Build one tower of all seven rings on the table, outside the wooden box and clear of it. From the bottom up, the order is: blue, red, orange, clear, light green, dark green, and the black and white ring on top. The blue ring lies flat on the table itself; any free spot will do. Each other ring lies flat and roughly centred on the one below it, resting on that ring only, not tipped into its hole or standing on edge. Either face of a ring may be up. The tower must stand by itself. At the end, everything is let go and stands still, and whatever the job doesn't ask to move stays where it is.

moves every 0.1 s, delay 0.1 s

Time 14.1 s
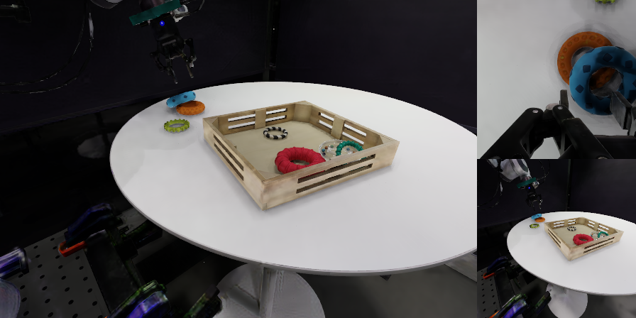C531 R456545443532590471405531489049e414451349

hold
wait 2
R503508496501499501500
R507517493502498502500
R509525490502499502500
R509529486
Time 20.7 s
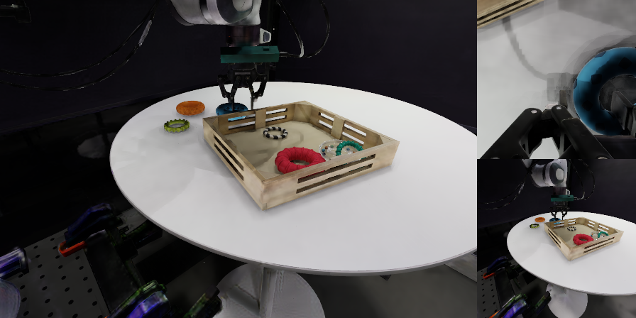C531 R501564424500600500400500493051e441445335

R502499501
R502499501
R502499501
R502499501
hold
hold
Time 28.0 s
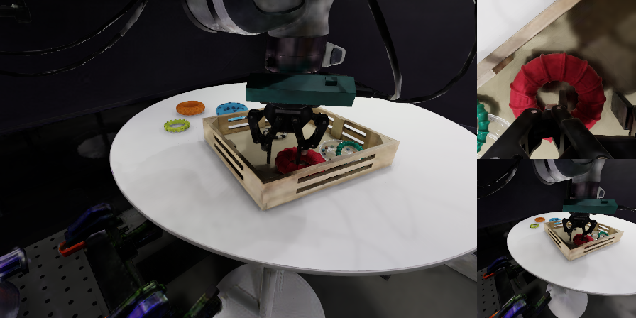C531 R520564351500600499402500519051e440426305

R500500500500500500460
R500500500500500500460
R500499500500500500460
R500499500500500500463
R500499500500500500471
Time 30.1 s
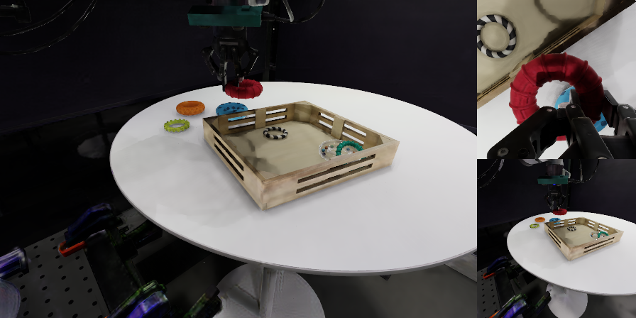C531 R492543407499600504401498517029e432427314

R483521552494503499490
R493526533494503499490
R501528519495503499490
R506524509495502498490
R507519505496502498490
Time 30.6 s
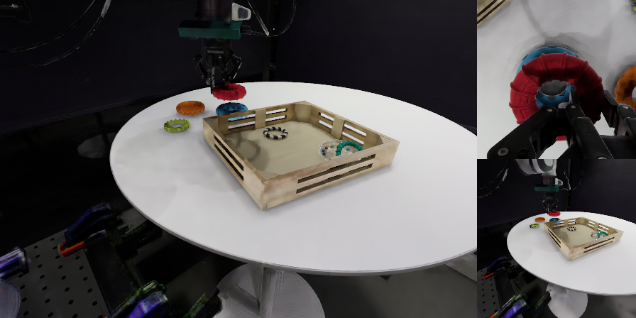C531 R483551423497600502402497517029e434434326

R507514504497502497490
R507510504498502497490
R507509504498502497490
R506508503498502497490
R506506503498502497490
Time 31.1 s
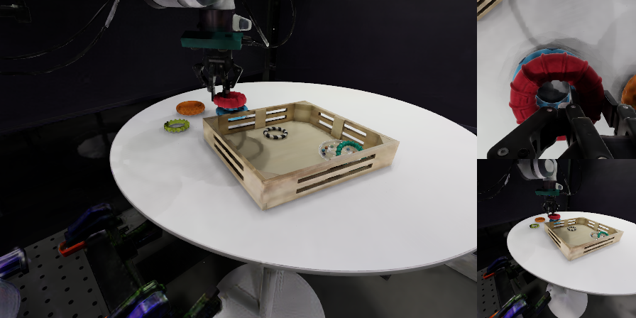C531 R484556423497600501402497517029e436436328

R506504503498502497490
R506503503498502497490
R506502503498502497490
R505502503498502497490
R502501502
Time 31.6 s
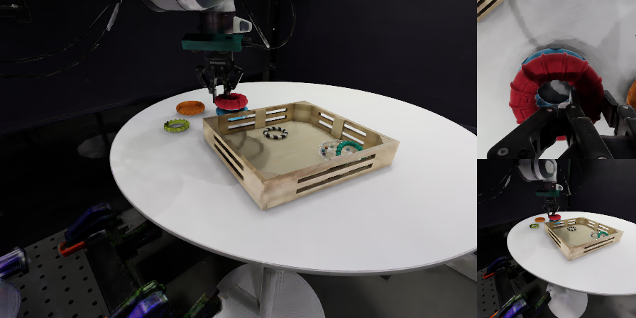C531 R485557423499600501402499518029e436437329

hold
hold
hold
hold
R500499498
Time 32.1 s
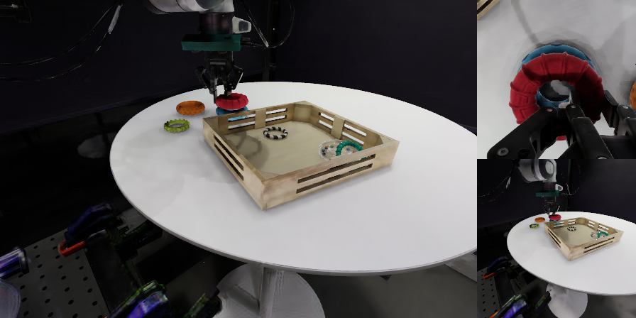C531 R485558425500600500402500519029e436437330

R500499498
R500499498
R500500498
R500500498
R500500498
R500500498500500501522
R501500498500500500522
R500500499500500500522
R500500499500500501513
hold
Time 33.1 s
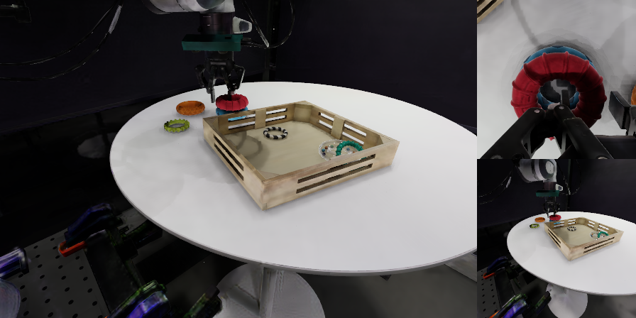C531 R485558424500600499402500520049e436437330

hold
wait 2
R499490501
R499481501
R497466501
R495454500
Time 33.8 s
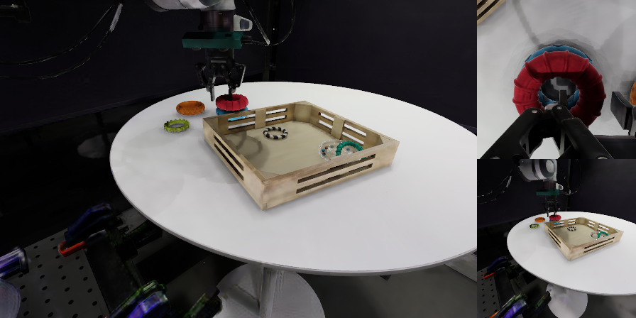C531 R486556424500600499402500520050e436437329

R480457503
R464465507
R442484513
R427499516
R427511514
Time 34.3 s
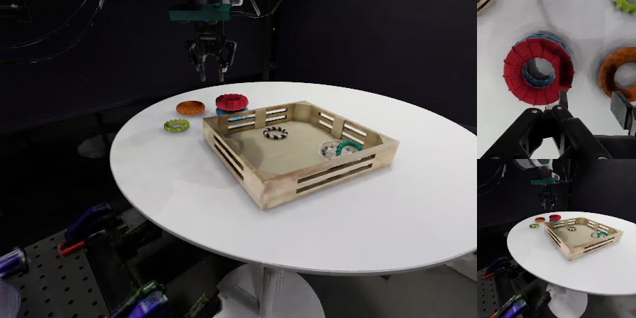C531 R476543428499600500402499519050e432433326

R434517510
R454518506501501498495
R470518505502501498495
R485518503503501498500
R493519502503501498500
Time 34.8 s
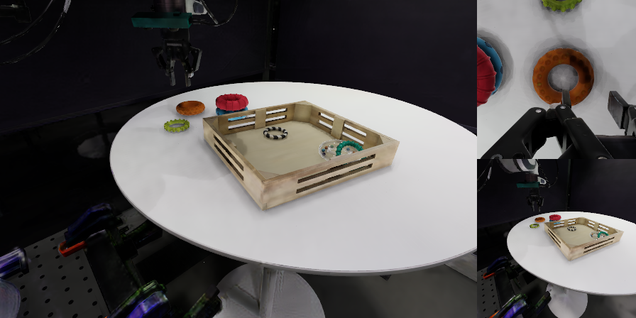C531 R454547432498600497402498518045e426433328

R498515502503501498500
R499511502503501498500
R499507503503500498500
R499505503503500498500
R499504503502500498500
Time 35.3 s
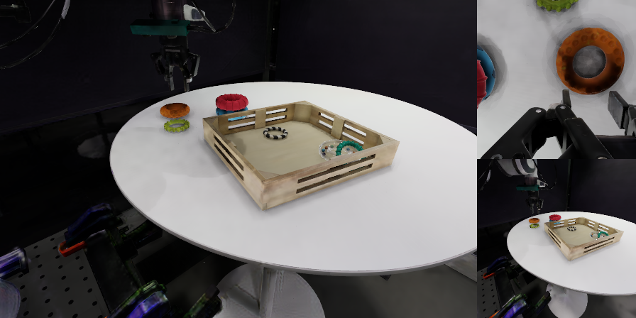C531 R453551432498600498402498519045e426433329

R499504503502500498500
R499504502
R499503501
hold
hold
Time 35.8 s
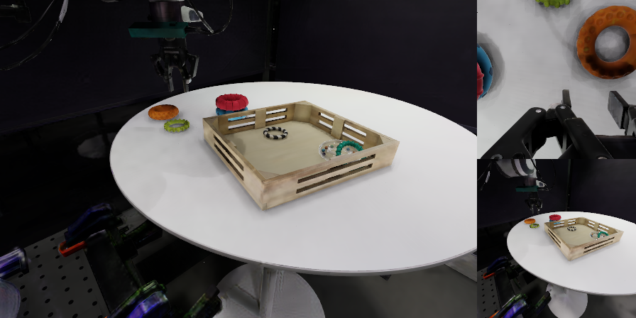C531 R453552433500600499402500518045e426433329

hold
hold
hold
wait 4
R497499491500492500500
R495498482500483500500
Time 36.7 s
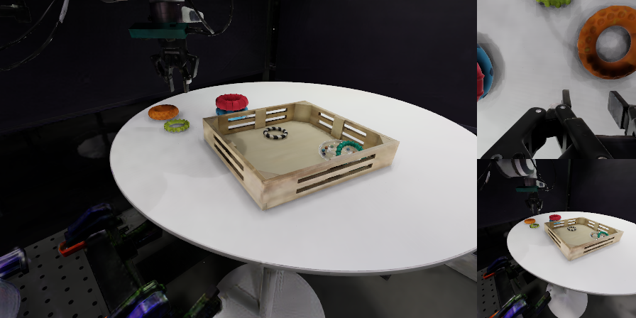C531 R453552433500600499402500518045e426433328

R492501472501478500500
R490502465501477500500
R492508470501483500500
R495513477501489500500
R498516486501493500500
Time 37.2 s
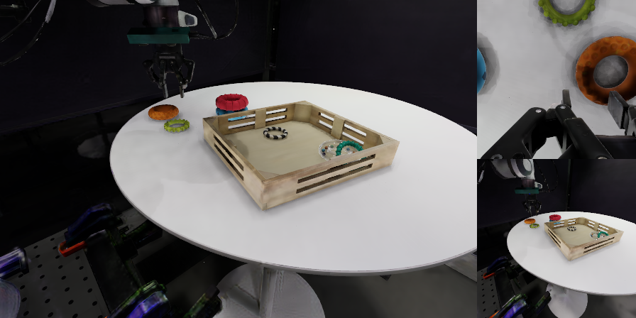C531 R450555426500600499400500498045e426431325

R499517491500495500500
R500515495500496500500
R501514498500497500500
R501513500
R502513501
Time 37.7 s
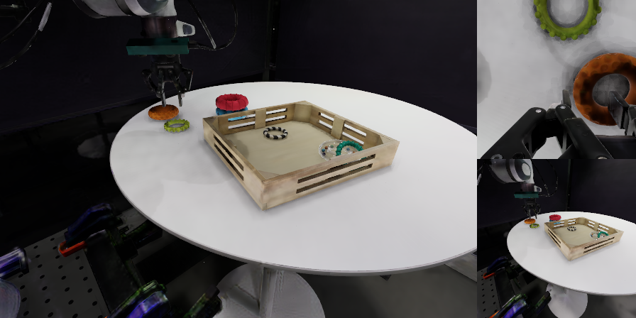C531 R449560423500600499400500495045e426431325

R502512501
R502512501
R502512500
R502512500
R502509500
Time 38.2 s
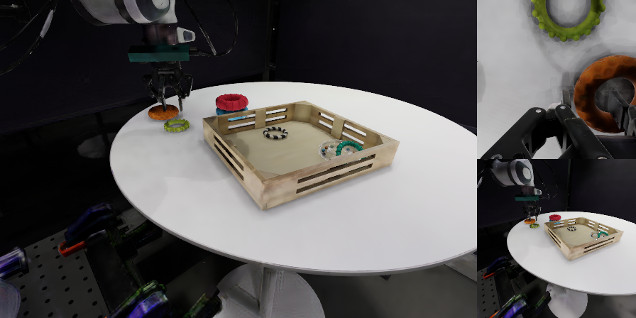C531 R449563423500600499400500495045e427432327

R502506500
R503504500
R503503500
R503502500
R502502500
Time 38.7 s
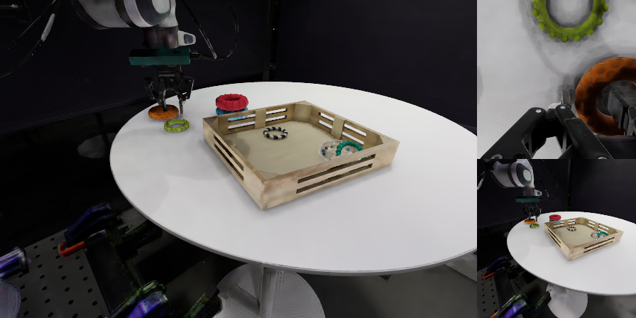C531 R450565423500600499400500494045e427433328

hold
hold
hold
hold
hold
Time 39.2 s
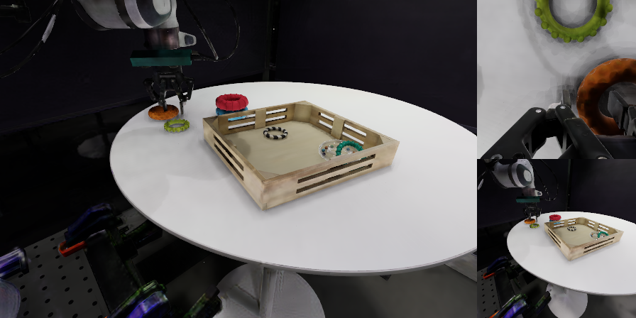C531 R450565423500600500400500493045e427433328

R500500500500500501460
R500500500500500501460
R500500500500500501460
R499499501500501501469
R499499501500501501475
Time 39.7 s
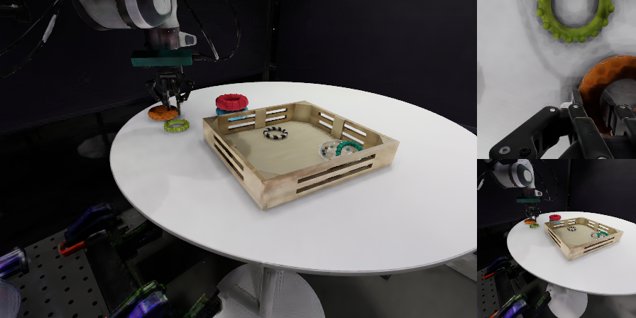C531 R450565423500600500400500492025e428433328

R499499501500501501476
R499489501500501501476
R499480501
R507466500
R514455498
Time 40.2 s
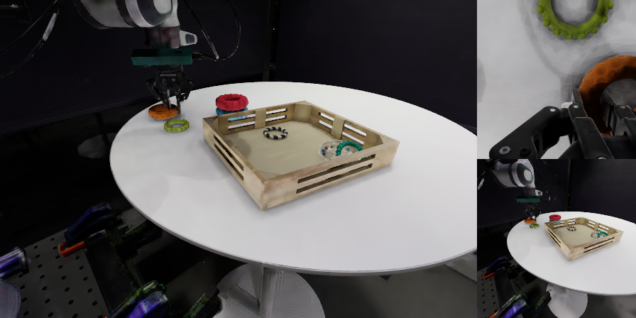C531 R450564424500600501400500493024e428433327

R536452495
R554454494
R571462493
R579470494
R579479496
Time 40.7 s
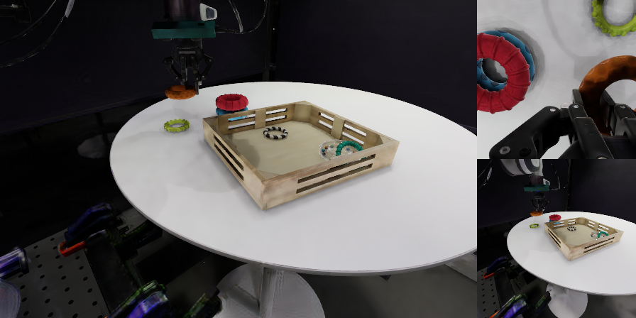C531 R468549423500600502400501494024e430431323

R576486500497499501490
R564495503497499501490
R554500505497499501490
R538505506497499501490
R528508506497499502490
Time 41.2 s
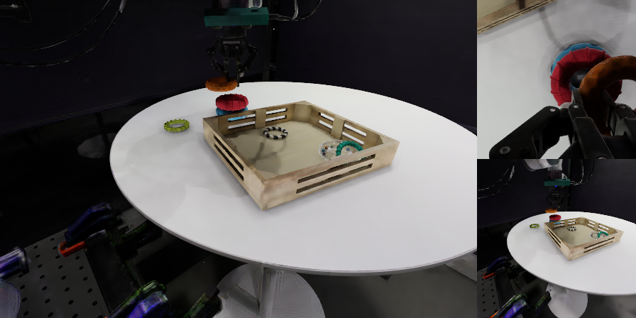C531 R496545422501600501400501493024e439434324

R515510505497500502490
R507511504
R501510502
R499508501
R500506501
